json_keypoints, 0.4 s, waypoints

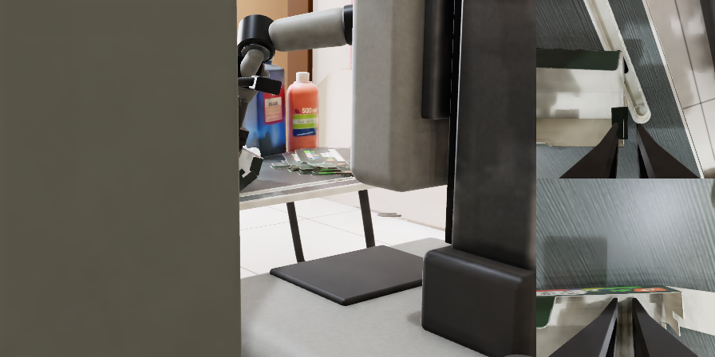R 525 -34 15, 13 24 -96, 93 -36 3, 11. L 400 13 67, -7 -22 -97, -95 33 0, 14. Camera -611 626 247, 81 -56 -18, -57 -82 0
{"right": {"points": [509.5, -63.1, 130.9, 510.3, -28.3, 15.0, 539.5, -39.5, 16.0]}, "left": {"points": [409.2, 39.5, 183.5, 384.3, 18.3, 66.8, 416.2, 7.4, 66.9]}}

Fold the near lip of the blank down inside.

{"right": {"points": [509.0, -62.9, 129.0, 508.0, -29.1, 12.7, 538.2, -40.7, 13.6]}, "left": {"points": [409.3, 39.4, 170.1, 384.2, 17.7, 53.5, 416.5, 6.5, 53.6]}}
